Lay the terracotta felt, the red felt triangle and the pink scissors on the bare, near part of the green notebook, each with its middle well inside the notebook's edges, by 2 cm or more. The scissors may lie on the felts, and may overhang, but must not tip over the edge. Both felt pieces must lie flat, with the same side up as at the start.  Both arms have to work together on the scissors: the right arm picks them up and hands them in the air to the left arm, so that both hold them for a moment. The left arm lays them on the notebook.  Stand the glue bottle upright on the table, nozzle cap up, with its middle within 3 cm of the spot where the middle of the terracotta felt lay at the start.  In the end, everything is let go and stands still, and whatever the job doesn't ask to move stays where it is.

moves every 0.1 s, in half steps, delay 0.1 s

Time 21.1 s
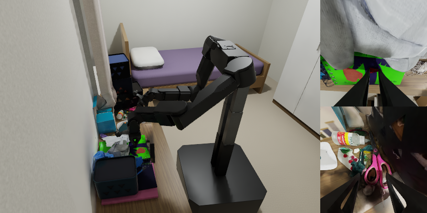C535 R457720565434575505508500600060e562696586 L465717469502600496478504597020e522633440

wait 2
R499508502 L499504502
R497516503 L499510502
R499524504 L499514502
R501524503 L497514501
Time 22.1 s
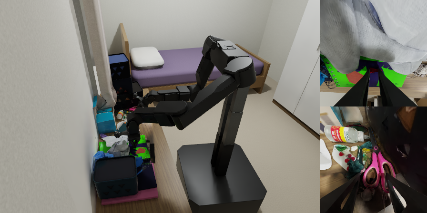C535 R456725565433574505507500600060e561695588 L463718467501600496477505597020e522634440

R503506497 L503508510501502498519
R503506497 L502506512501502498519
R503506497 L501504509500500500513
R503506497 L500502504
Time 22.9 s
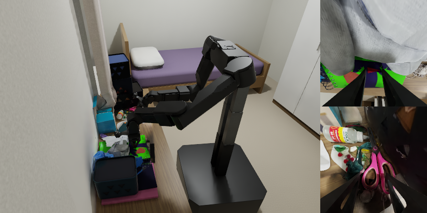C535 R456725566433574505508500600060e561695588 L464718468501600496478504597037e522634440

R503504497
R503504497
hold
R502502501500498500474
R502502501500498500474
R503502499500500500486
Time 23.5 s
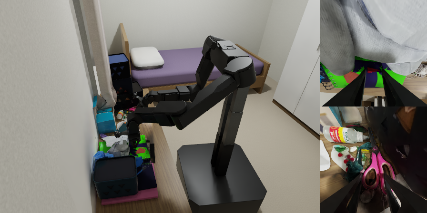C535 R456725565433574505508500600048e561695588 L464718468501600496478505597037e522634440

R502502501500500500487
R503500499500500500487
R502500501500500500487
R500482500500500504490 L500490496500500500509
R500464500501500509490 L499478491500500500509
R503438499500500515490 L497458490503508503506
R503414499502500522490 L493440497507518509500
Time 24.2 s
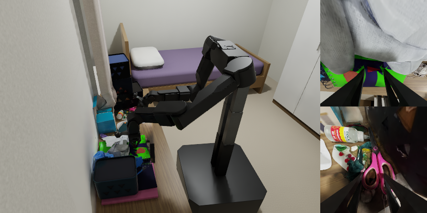C535 R457724565433574505507500600048e562695589 L465718469502600496478504598045e522633439

R508394497502496529490 L495418502511532515500
R516390493502492533490 L489392513515542521500
R530414478501474524490 L493396523519548523500
R538438459502458512490 L496412526519550523500
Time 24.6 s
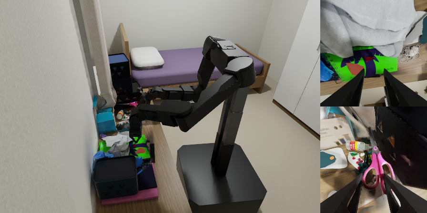C535 R460711562424565500501501600048e566697590 L466707471495600505502495600045e526628430

R532450452502452507490 L501440526517548522500
R528454446500450504490e486484563 L499454525519548523500
R525464448503450503490 L498468521519548523500
R518464449505448504490 L500478517517546522500
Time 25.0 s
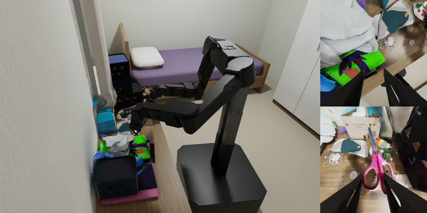C535 R469708550430566474466502594048e568695600 L467699479487596524541484590045e531625423

R507460449503450503490 L499482514518544520500
R499458448504450506490 L499488513516544519500
R496470449507450505490 L497496503514542518500
R497486454508450501490 L495496502517542517500
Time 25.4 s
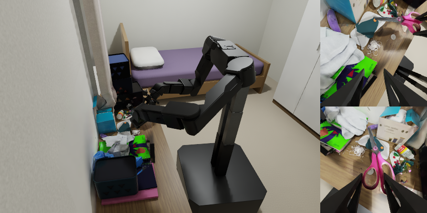C535 R474704536446568450433501574048e560691608 L470697488486589543575481563045e532625422

R496492455509452499490 L491496505517540517500
R493490457509452499490 L491496512514542518500
R494490455507452498490 L492494525516544519500
R493492457508452501490 L492490527519544518500
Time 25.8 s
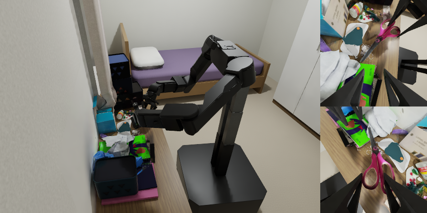C535 R478704524471571436410501543048e546684609 L472697491494581558594486530045e531627424

R492492467506464500490 L489490522517542517500
R489492472504474500490 L487490523517540517500
R491490484502486501490 L486488520516530513500
R490486487 L486484518514520508500
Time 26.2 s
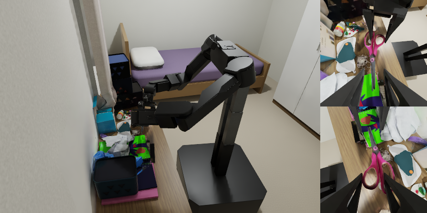C535 R478706519488575435402501520048e536677607 L474698496506574567600497495045e526628431

R495480485 L487488506506510507500
R495480485 L487486501
R496480483 L488486497
R495480485 L490488498
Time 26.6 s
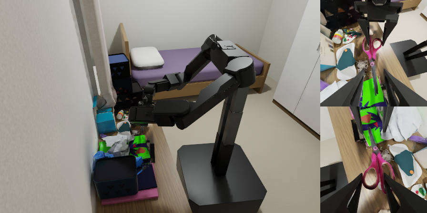C535 R478706519489575435402501519048e534676607 L474698498509571570599499487045e524629434

R494480487 L490488498
R497486492 L490486498
R500492496 L491488496
R501496496 L493492497
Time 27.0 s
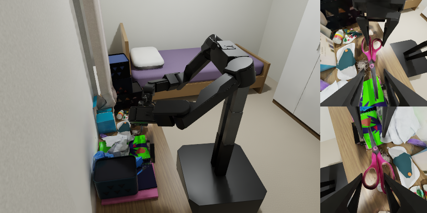C535 R477704518488575434402501518048e534676606 L473698498509571570599499488045e524629434

L496496499
L498496499
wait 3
L497510512
L495522524
L497534535
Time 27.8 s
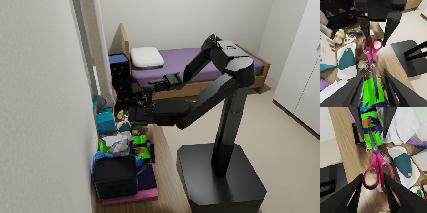C535 R477704518488575434402501518048e534676606 L472698499509571570599500488045e524630435

L500538539
L508542529
L513544520
L512530509
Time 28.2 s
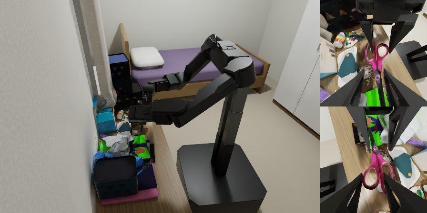C535 R477704518488575434402501518048e534676606 L471701506507570571599502488045e521632440

L508522501
L507514498
L507516498
L508514501
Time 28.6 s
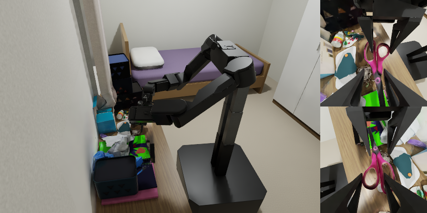C535 R477704518488574434402501518048e534676606 L471703507508570571599501488045e521633441

L508514501
L506512500
L504508500
L503506499498500499468
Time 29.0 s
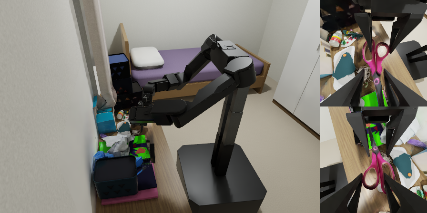C535 R477704518488574434402501518048e534676606 L472704507508571570599500488045e521633441

L500502500500500500468
L502500501500500500481
L500500500499500502487
L500498500499500502487
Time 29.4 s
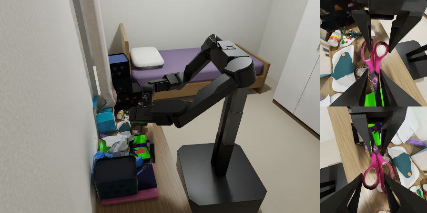C535 R477704518488575435402501519048e534676606 L472705507509571570599500488027e521634441

L500498500500500500487
hold
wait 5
R500500500500500500514
R500500500500500500511
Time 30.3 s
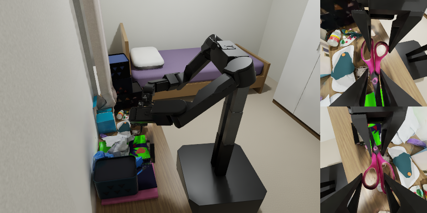C535 R477704518488575435402501519049e534676606 L472705507509571570599500488027e521634441

R497500501500502500508
R497502503
R499504504
R499504502
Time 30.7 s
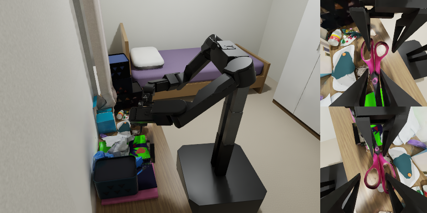C535 R477704518488574434402500518058e534676606 L472705506508571570599501488027e521634441

R500490511
R502476518
R503458531
R501448546
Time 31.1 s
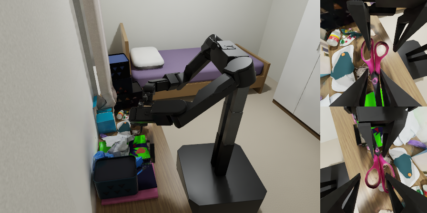C535 R479701517490574434402502518058e534676607 L472705506509571570599500488027e521634441

R497452557487504490488 L498502484
R497456557473506476488 L500504468497496501490
R495480545466508465494 L501510432494490500490
R495498535463510457500 L503510400496486499490
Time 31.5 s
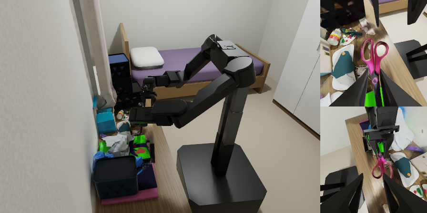C535 R482687522498562422402515514045e535675612 L472705504507571570599500489027e522633440

R494522532464512449500 L503514383492486499490
R496526531462510449500 L508516387493486497490
R493522528461510450500 L507516402494488498490
R495520524461510450500 L505520405494488498490
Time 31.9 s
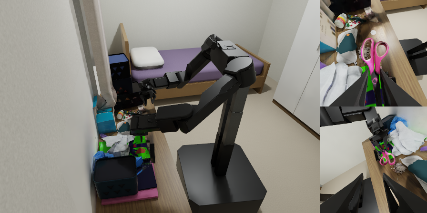C535 R483683524512532406412548505045e538677613 L472707484501573568600500498027e527631430

R500518517460508450500 L503528422496492499490
R503518510459506452500 L502536430496494499490
R499518508459508452500 L501538449496494499490
R496516511460510450500 L501538460496496499490
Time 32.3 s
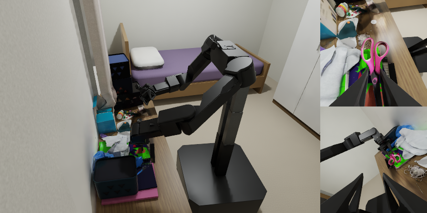C535 R483681526514496401432572487045e542680610 L472711471499573568600500502027e529631428

R486520514466518450500 L505532476
R477520515469526449500 L504532489
R464516520475534449500 L504518506
R458514518482538452500 L504514506
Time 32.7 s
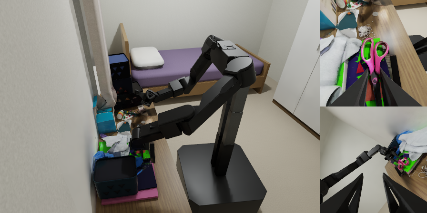C535 R478682528493469405458587474045e549686606 L472716466498574567600500503027e528632429

R456502519485540457500 L503508503
R454498518486540460500 L503508503
R457500517490540460500e553528469 L503508503
R455502517490542460500e548528459 L503508503
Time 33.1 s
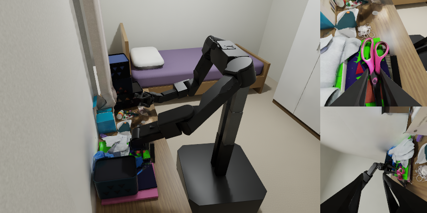C535 R467684532454469416482595475045e558691604 L472716466498574567600499503027e528632429

R454492518486544460500 L503506503499500497515
R455496517488540459500 L502504501498500499515
R453494522489542461500 L500500500500500500512
R451496520488542461500e508512430
